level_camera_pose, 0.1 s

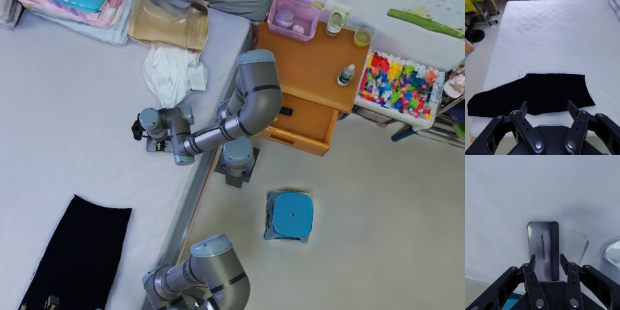R -300 1671 444, 0 100 0, 5 0 100, 58. L -587 1302 -217, -45 88 16, 34 0 94, 88. Camera 1718, 0 98 22, 100 0 0
R425918361500600500505500600058 L353826196455588516534500594088

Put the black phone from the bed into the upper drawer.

R425921360501600500505500600057
